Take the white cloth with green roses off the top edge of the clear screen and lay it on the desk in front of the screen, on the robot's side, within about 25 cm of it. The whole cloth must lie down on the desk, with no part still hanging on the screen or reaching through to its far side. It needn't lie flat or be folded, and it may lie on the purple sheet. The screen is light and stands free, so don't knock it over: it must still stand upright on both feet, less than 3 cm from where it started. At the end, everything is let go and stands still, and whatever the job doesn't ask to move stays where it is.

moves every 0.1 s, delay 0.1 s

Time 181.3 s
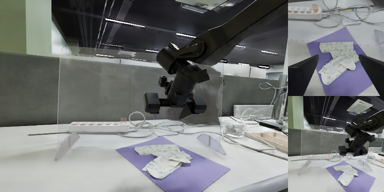C505 R520529372487576564598501518086

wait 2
R502504504499501500500
R503509506
R508521512496502500500
R512531517494503499500
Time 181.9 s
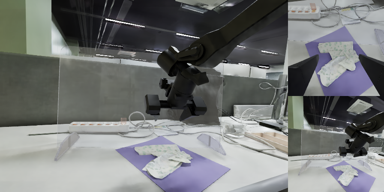C505 R522531374488577563599501517086

R515538520493503499500
R515540520494502499500
R513538518495502499500
R511533516496502499500
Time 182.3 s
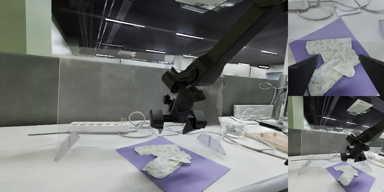C505 R527546382491582556599501513086

R507527511497502499500
R503522507
R501518505
R500519504
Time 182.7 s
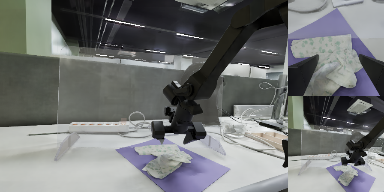C505 R530557386493584554599501511086

R500519504
R500520503
R499517502
R500515501
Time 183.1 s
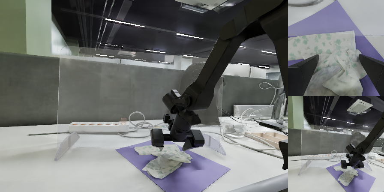C505 R530564388493584554599501511086

R501510500499500500460
R501507498498499500460
R501507496497499500460
R499507493496498500460
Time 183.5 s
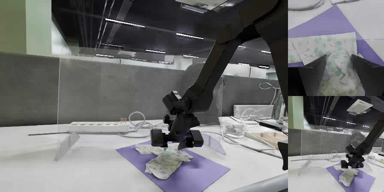C505 R530564390494582557600501509044

R500506493497499500464
R499505494498499500467
R500504496498499500468
R501505495497500499470
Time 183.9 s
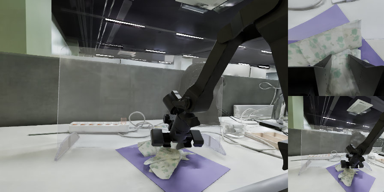C505 R530564390493582557599502510030

R501506495498500499470
R500506495498499499471
R501505496
R501505496
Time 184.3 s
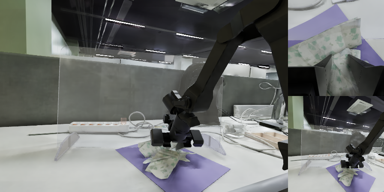C505 R530564390493582556599501510029

R500506495498500500472
R501506495498500500477
R502507495498500499477
R501506495498499499477
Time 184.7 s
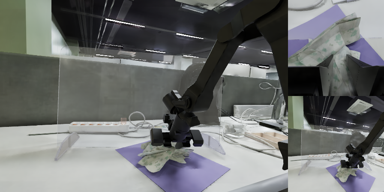C505 R529563390492582556599502510023

R501506496
R502507495497500499490
R502507495
R501506496
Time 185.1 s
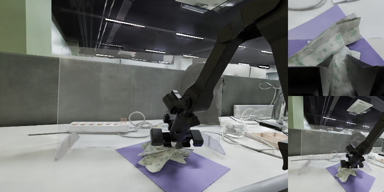C505 R529563390492582556599502510023

R502506496
R501506495
R501501495
R502496495
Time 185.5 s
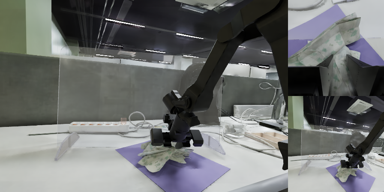C505 R529563390492582556599502510023

R502489492
R501482492
R502487484499500499480
R504493478500500500482
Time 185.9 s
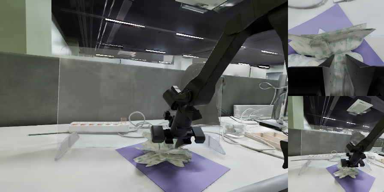C505 R530559386493584553599502511017

R503503480500500500484
R502510484500500500491
R501511493500500500491
R500512497500500500491
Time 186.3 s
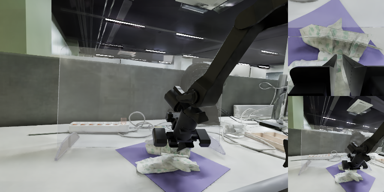C505 R531561379493585553599501511009

R501507500
R501503499
hold
hold
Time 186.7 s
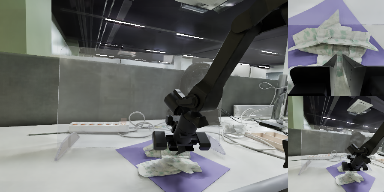C505 R531563379493584553599502511009

hold
hold
hold
hold
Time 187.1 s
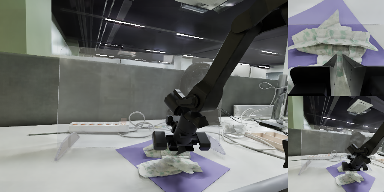C505 R531563379493584553599502511009

hold
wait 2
R500497494
R501495489
R502496482
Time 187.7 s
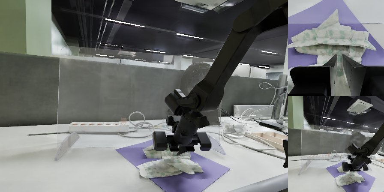C505 R531562378493584553599501511009

R502498478
R502501480
R502504485
R500502493
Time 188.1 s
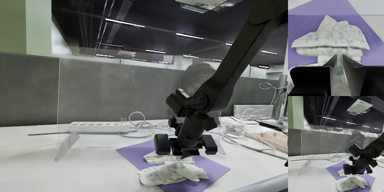C505 R532562370493585553599501511009

hold
hold
hold
hold
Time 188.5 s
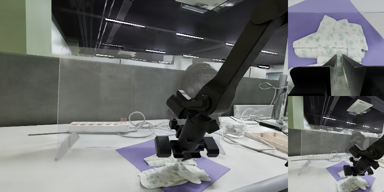C505 R532562368493585553599501511009

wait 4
R500500500500500500526
R500499500500500500526
R500499500500500500540
R500498500500500500527
R501493500500500500533
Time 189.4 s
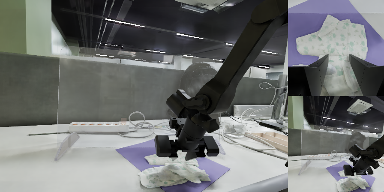C505 R532562368493584553599501511043

R500487500500500500518
R500478496502499500517
R501470493503498500506
R502458487505497501505
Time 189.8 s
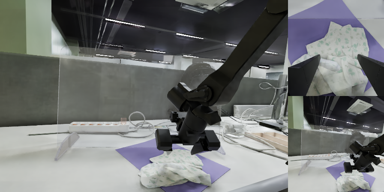C505 R532555367492583555599502512083

R502449483506497501500
R502448482507497501500
R502451484507497501500
R502466489505498500500
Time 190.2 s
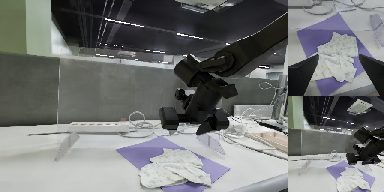C505 R532536361489578561599502516086

R501479493
R501492497
R500498499
hold
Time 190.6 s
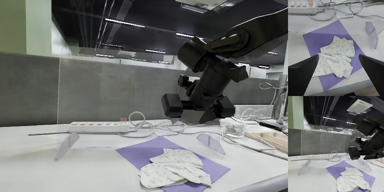C505 R533528359488576564598501517086

hold
hold
hold
hold
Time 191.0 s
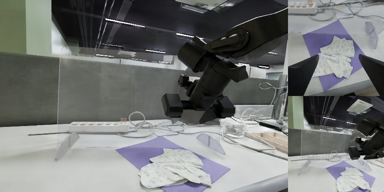C505 R533528359488576564599501517086

hold
hold
hold
hold
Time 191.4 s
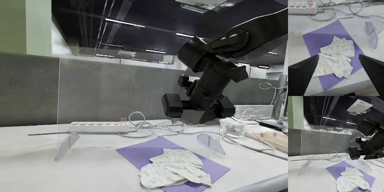C505 R533528359488576564599501517086

hold
hold
hold
hold
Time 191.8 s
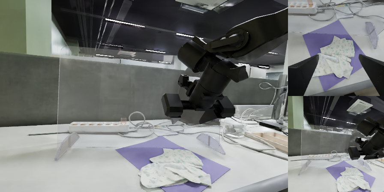C505 R533528359488576564599501517086

done
